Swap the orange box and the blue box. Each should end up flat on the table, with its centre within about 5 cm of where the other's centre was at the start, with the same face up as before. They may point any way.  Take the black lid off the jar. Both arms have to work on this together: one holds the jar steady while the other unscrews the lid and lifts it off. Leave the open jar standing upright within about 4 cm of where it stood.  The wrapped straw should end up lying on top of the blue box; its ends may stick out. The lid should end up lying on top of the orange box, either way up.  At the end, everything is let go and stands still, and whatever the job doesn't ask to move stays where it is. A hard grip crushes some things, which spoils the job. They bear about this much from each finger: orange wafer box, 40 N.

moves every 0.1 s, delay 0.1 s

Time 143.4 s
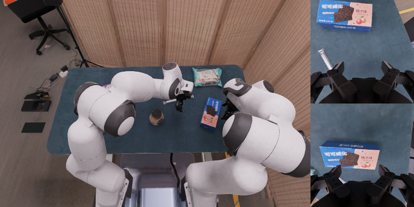C561 R602750368469594511470501405085e575620278 L547750379531594488470498405085e463630310

R511512507500502503500 L533511509500502497500
R512512506500502503500 L533511509500502497500
R511511506501502503500 L533511508500502497500
R507506504 L520507506
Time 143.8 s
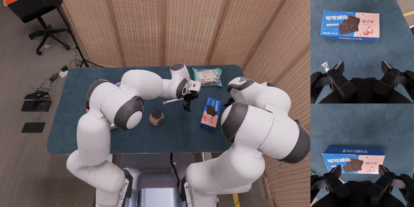C561 R607755370465593512467500405085e576622287 L560755383535593486467498406085e468637318

R506506503501501502500 L517506505500501499500
R506506504 L517505504500501499500
R509508504500501502500 L523507505500501498500
R505505503 L514506504
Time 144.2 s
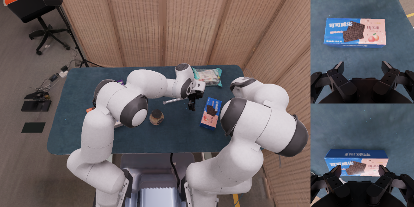C561 R610757371463592514466500406085e577623291 L568758385537592486466499406085e472641322

R503502503 L508503504
R503503502501501501500 L508502503500501499500
R504504502 L511504502
R504504501 L510505502
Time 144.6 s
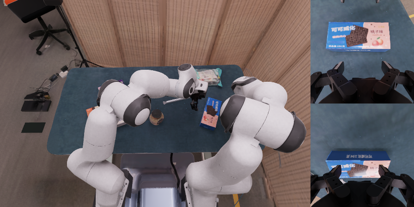C561 R611759372462591515465500406085e577624294 L572759386538591485465500406085e474644324

R503502502500500501500 L508502503
R503502502 L507501503500500499500
R504503502 L507503502
R503503502500501501500 L507504502
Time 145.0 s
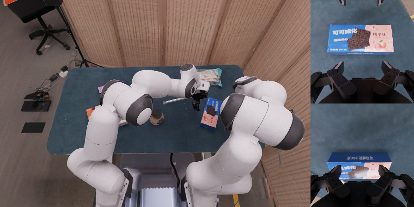C561 R612760373461591515464500407085e578625296 L575760387539591485464500407085e476647325

R501502501 L506502501
L503501501
hold
hold
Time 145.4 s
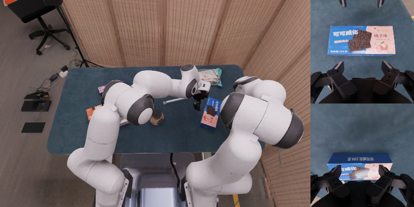C561 R613761373461591515463500407085e578626298 L577761387539591485464500407085e477649326

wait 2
R500513501 L502513501500501500500
R499526501 L504526500
R498535502 L506535500
R497533504 L507532499
R495527505 L508526499
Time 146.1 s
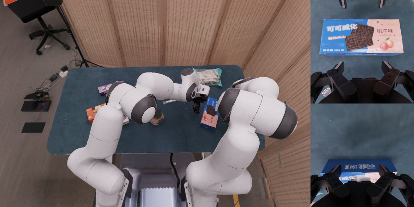C561 R612771373460591514464499407085e579629306 L578772386539591484464499407085e479654329

R494526504 L508524498
R492516505 L509515498
R492505506 L509505498
R492497505 L509497498
